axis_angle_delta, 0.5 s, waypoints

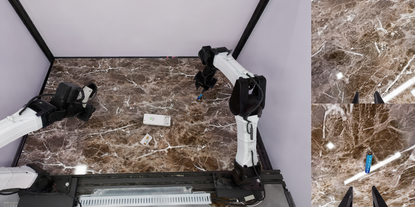R 441 -301 71, -2 6 -100, -57 -82 -4, 24. L 294 226 136, 50 -29 -81, -50 -87 0, 20. Camera -114 -30 838, 52 -3 -85, -3 -100 2

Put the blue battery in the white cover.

right position: 0.7 -1.5 -1.1; rotation: -0.67 -0.26 -0.70 4.7; gripper: 2.4
left position: 0.0 0.0 0.0; gripper: 2.0
